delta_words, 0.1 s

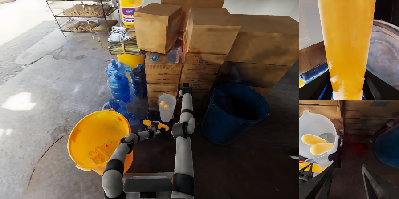R 267 802 719, 8 85 52, 100 -4 -9, 52. L 41 1137 685, 23 67 71, -21 74 -63, 42. Camera 1414, -1 74 67, 100 1 0

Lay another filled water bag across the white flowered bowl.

R right 0 close 1 L right 2 near 1 open 15
